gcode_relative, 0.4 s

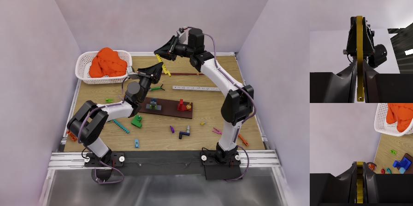R 445 25 334, 45 88 -18, 19 -29 -94, 10. L 373 13 323, 88 -38 30, -19 29 94, 10. Camera -183 49 938, 49 -1 -87, -1 -100 1

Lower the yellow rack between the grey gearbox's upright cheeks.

T1 G91 G1 X0.4 Y0.2 Z-2.2 A-0.1 B0.2 C-0.2 S0.0
T2 G91 G1 X-4.4 Y5.3 Z-2.1 A0.0 B0.0 C-0.1 S27.0
